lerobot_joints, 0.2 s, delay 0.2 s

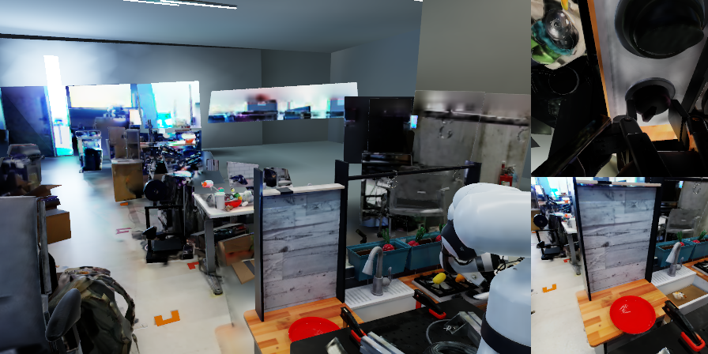R joints -30 98 -36 -45 26 159 48, 512 -638 35, 7 -51 -86, 100 0 8, 36. Camera -351 598 763, 93 -30 -22, -31 -95 0
{"j1.pos": -30.3, "j2.pos": 98.4, "j3.pos": -36.3, "j4.pos": -44.7, "j5.pos": 26.1, "j6.pos": 159.1, "j7.pos": 48.5, "grip.pos": 41}

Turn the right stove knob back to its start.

{"j1.pos": -29.6, "j2.pos": 99.8, "j3.pos": -39.0, "j4.pos": -42.9, "j5.pos": 22.8, "j6.pos": 157.0, "j7.pos": 59.4, "grip.pos": 0}
